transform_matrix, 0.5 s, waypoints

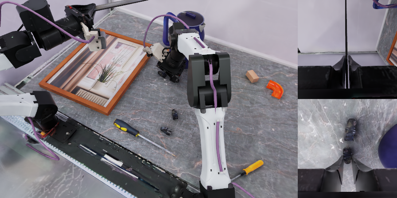R 424 13 22, 14 32 -94, 99 1 15, 19. L 274 241 343, 96 -28 -1, -1 0 -100, 5. Camera -205 -227 716, 54 31 -78, 50 -87 0
right matrix: -0.062 0.988 0.139 0.424 0.947 0.015 0.322 0.013 0.316 0.152 -0.937 0.022; gripper: 0.019
left matrix: -0.284 -0.008 0.959 0.274 -0.959 -0.003 -0.284 0.241 0.005 -1.000 -0.007 0.343; gripper: 0.005

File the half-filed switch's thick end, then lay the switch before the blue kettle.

right matrix: -0.059 0.987 0.150 0.424 0.946 0.008 0.324 0.014 0.319 0.161 -0.934 0.025; gripper: 0.000
left matrix: -0.294 -0.002 0.956 0.274 -0.956 0.000 -0.294 0.241 0.001 -1.000 -0.002 0.343; gripper: 0.000
